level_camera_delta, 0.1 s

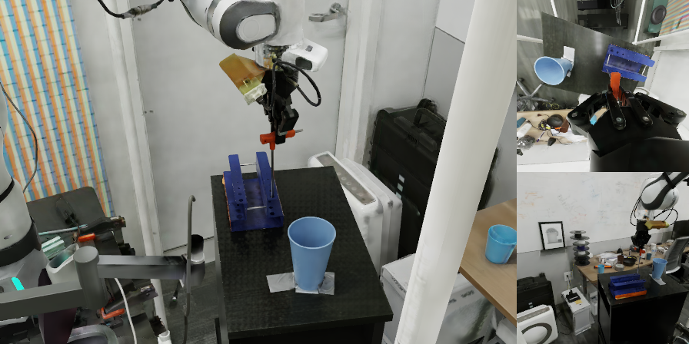R 35 648 1026, 0 100 1, -39 -1 92, 18. Camera 884, 0 59 81, 100 1 0

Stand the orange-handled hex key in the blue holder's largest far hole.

R499509499500500499482
